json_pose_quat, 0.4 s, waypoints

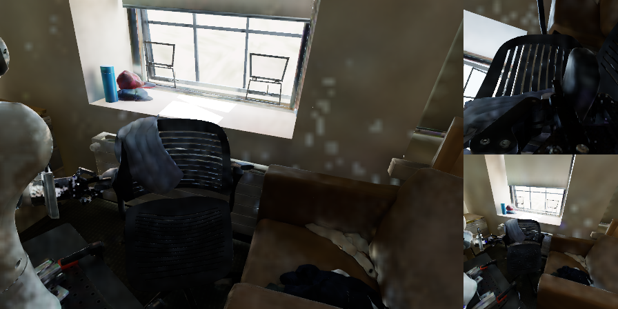R 367 387 250, 91 -40 -7, -19 -26 -95, 24. Camera 17 -418 807, 71 53 -47, 62 -78 7
{"arm": {"position": [0.367, 0.387, 0.250], "rotation": [0.277, -0.493, 0.541, -0.622], "gripper": 0.024}}

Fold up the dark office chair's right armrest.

{"arm": {"position": [0.334, 0.379, 0.282], "rotation": [0.214, -0.562, 0.496, -0.627], "gripper": 0.000}}
